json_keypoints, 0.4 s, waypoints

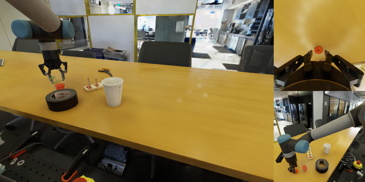R 493 324 45, -6 -7 -100, 75 -66 0, 48. Camera 0 -362 324, 83 34 -44, 38 -93 0
{"arm": {"points": [499.8, 332.4, 164.9, 467.6, 346.6, 45.3, 518.3, 301.9, 45.5]}}

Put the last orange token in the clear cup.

{"arm": {"points": [496.6, 331.0, 140.1, 464.2, 345.0, 20.5, 515.2, 300.2, 20.7]}}
